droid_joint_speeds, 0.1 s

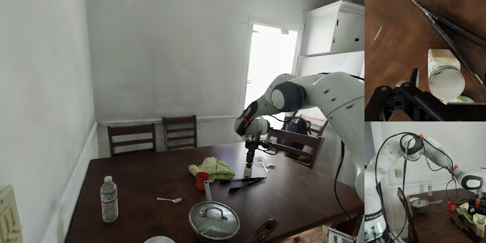R joints -31 45 -18 -91 17 132 -64, 470 -504 93, -4 0 -100, -15 99 1, 85. Camera 175 569 590, 60 -77 -22, -78 -62 3

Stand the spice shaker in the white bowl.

[0.02, -0.03, 0.00, -0.09, -0.02, 0.07, 0.01, 0.03]
